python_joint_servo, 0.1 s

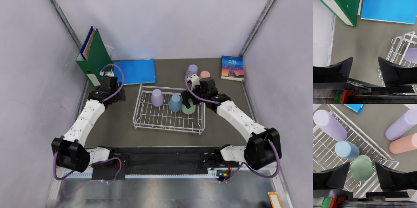R joints 22 73 53 -21 -10 -10, 322 -150 154, 61 44 -66, 58 -81 0, 86. L joints -14 71 62 -41 -21 -19, 315 282 182, 65 21 -73, 25 -97 -6, 86. Camera -163 8 944, 49 4 -87, 0 -100 -4
right.servo_j([0.380, 1.277, 0.920, -0.363, -0.174, -0.167])
right.gripper.move(0.086)
left.servo_j([-0.240, 1.243, 1.079, -0.724, -0.371, -0.329])
left.gripper.move(0.086)

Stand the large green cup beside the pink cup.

right.servo_j([0.378, 1.277, 0.920, -0.363, -0.175, -0.167])
